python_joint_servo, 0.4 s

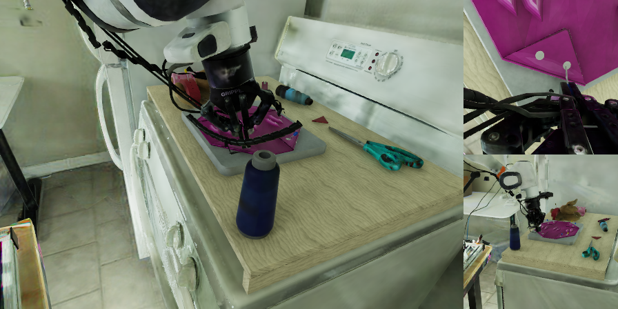R joints 15 -14 -18 -143 -18 143 134, 502 -42 111, 23 -13 -96, 79 -55 26, 6. Camera 217 -372 348, 52 67 -53, 81 -59 5
arm.servo_j([0.261, -0.244, -0.309, -2.500, -0.313, 2.490, 2.339])
arm.gripper.move(0.006)

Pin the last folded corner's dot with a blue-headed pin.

arm.servo_j([0.267, -0.202, -0.305, -2.484, -0.306, 2.510, 2.348])
arm.gripper.move(0.000)
